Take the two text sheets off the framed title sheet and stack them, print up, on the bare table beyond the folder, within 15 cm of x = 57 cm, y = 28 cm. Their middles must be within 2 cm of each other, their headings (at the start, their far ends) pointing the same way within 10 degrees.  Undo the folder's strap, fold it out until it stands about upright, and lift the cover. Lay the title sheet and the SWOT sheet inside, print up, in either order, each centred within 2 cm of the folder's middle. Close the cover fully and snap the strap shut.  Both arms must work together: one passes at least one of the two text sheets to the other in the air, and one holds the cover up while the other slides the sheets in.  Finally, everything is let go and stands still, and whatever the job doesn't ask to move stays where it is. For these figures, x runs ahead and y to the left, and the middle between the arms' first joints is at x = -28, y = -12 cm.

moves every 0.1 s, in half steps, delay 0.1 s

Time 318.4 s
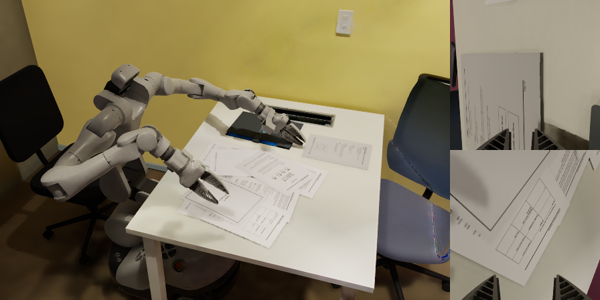C535 R495759548574566487567428516046e360743537 L590787681579553469452585523017e463746766

L493460505
L491462502
L491460502
L495466503
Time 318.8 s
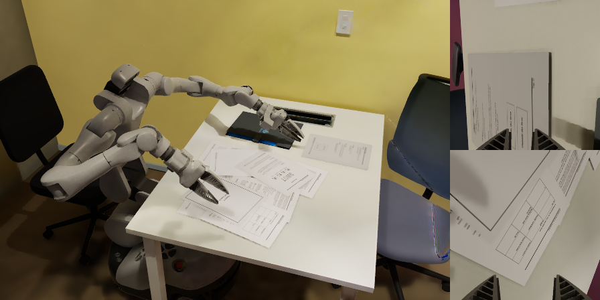C535 R495759548574566487567428516046e360743537 L588782682579553469452585523017e462743767

L502464502501502496482
L504460501501502496482e500504500
L505466497e501510496
L505478495
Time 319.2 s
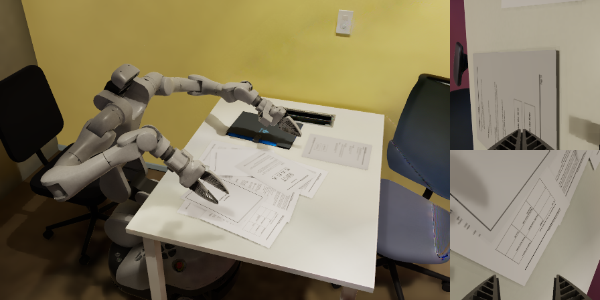C535 R495759548574566487567428516046e360743537 L587779683579553469452584524000e462742768

L507480497
L507480497
L507480497
L506482499
L504486499
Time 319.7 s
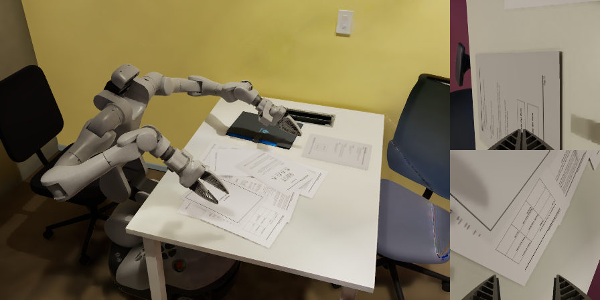C535 R495759548574566487567428516046e360743537 L587778682579553469453585524000e462743768

L502490498
L502496498
hold
hold
